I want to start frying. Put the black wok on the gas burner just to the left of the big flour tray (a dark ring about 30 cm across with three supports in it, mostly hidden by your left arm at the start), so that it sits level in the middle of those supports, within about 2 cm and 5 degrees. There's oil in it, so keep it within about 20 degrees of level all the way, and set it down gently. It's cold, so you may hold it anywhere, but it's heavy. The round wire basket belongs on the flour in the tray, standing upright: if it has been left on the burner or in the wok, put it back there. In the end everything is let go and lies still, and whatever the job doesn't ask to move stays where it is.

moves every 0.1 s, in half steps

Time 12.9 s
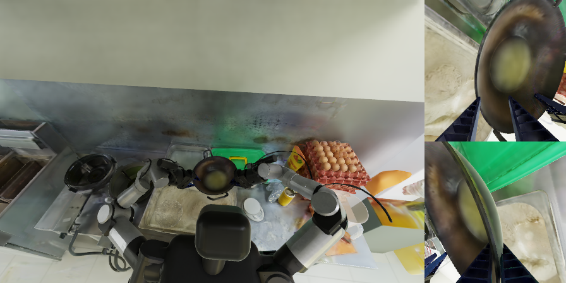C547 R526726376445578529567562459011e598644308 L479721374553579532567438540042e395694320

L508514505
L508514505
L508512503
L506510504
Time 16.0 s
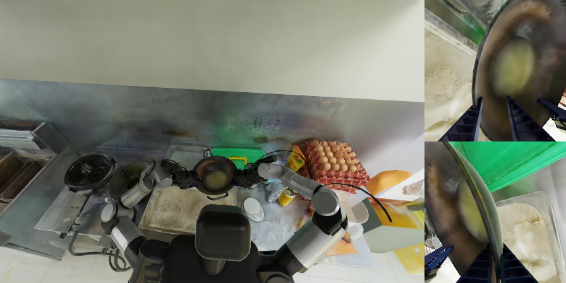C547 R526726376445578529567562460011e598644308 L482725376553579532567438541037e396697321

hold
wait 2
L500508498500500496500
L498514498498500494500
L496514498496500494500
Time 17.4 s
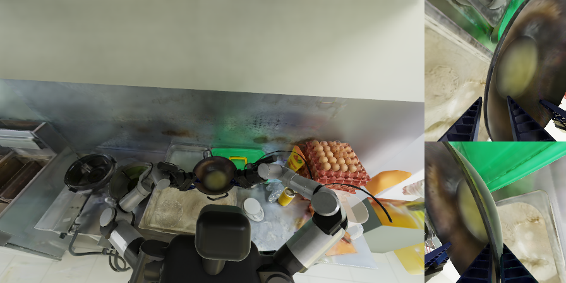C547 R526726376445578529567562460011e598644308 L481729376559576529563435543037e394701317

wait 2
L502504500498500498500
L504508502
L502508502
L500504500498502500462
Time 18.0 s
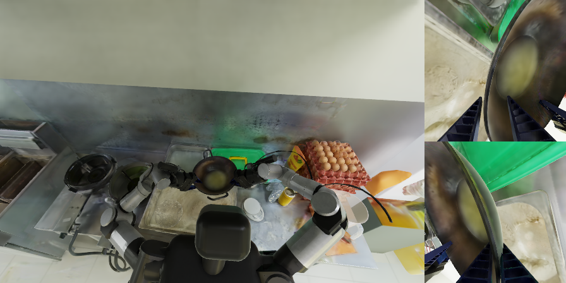C547 R526726376445578529567562460011e598644308 L482730376560575528562434543030e395702317

L500502500498502500462
L500502500500500500476
L502500500500500500494
L502498502500500500495
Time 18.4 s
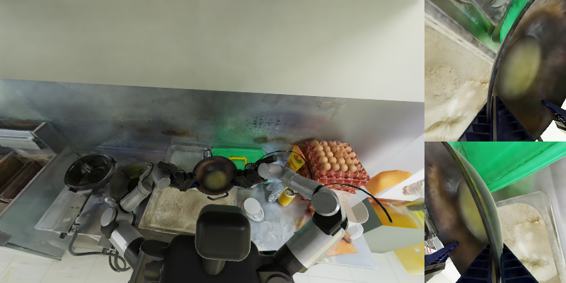C547 R526726376445578529567562460011e598644308 L481731376559576528563435543005e395702317

L502496502500500500495
hold
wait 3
R500500498500500500530
R500500498500500500530
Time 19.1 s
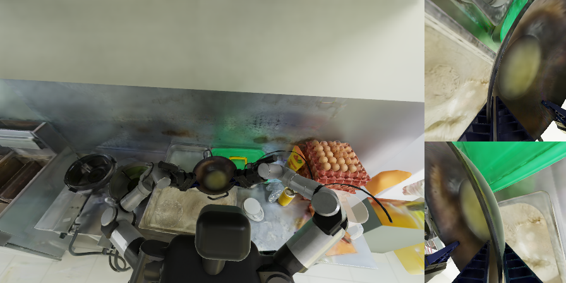C547 R526725377445578529567563460026e598644308 L481731376559576527563436544006e395702318

R502502498500500498523
R504506498500500498505 L500498502502500498494
R504506500 L500498502502500500492
R504504500 L500496502502500500492
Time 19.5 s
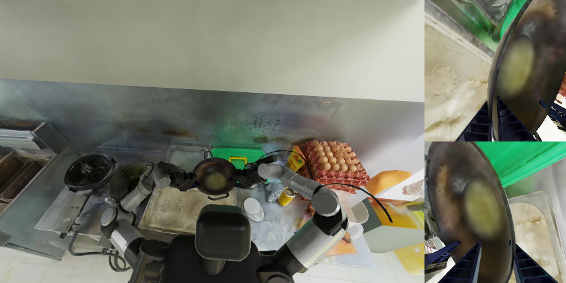C547 R526725376445578529567563460040e598644307 L482731376559576527563435544009e395702318

R502504500 L500496502502500500492
R514484493
R525466486
R537452485
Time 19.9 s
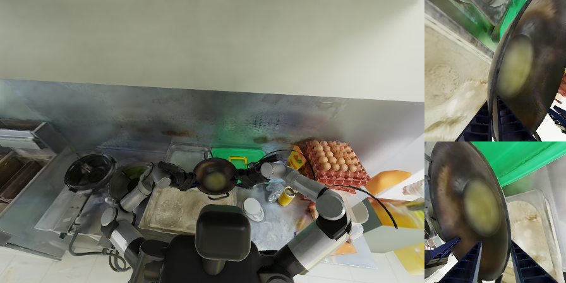C547 R530721374445578529567562460040e600643304 L482731376559576528563435543009e395702317

R543448481
R541450483
R545452487 L488500499500496500491
R551456486 L474500498500492500491
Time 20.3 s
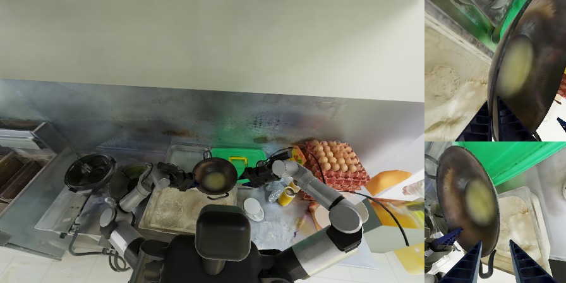C547 R539711370445578529567562460040e606643296 L480731376559576529562435544009e394701316

R551458488 L470500498498490500491
R543466489 L456498497498486500491
R537470491 L438496498500480502491
R526480494 L446498500500484502491
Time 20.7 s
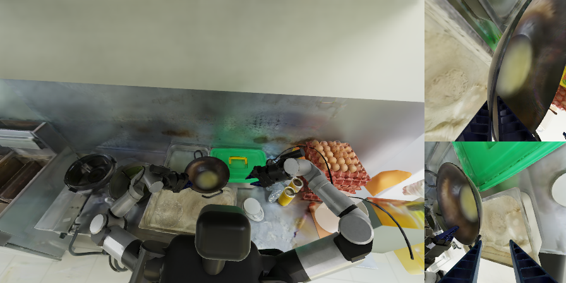C547 R548705368445578529567562460040e609645290 L469730376554576535557436551009e388699309

R512490501 L448498498500484502491
R502496502 L437498494498480502491
L426498497498478502491
L456500497500486502491
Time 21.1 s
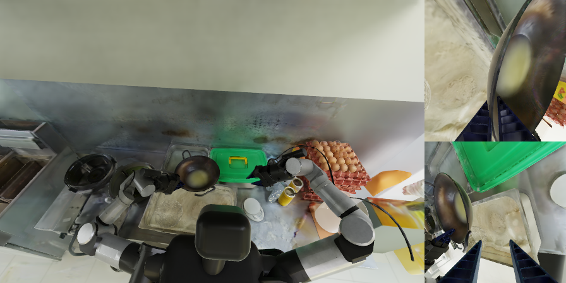C547 R549705368445578529567562460040e610645290 L457730375548577542551437559010e382695300

L456500499500486502490
L442496496500482502490e485500459
L424498499500476502490e485500453
L454500497498486500490
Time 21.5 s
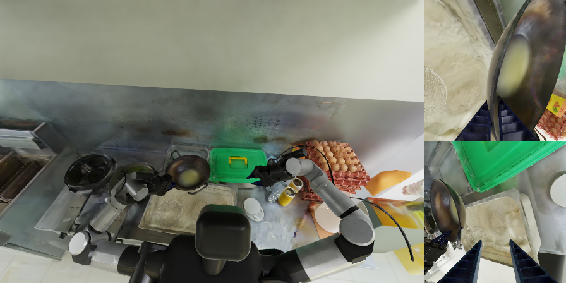C547 R549704368445578529567562460040e610645290 L446729375542577548544437564011e379695292

L454500497498486502490
L436498498498480502490
L422498499500476504490
L452500497500486502490
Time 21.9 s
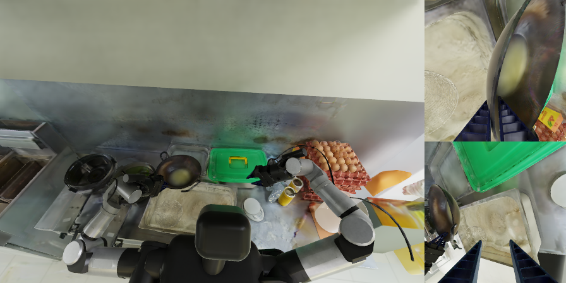C547 R549704368445578529567562460040e610645290 L434728375534578552536438569011e378695285

L454500497498486502490
L438500496498480502490
L422500497498476502490
L450500497498484500490
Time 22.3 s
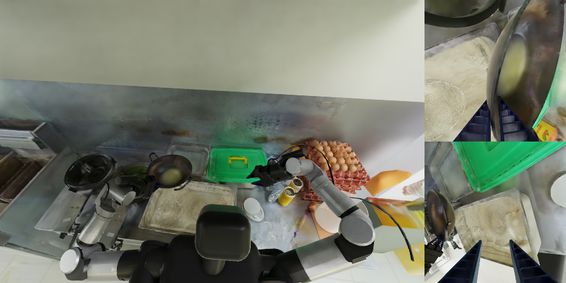C547 R549704368445578529567562460040e610645290 L422728374526579556528438574012e377696280

L452500497500484502490
L436498496500480502490
L422500497498476502490
L452500497498486502490
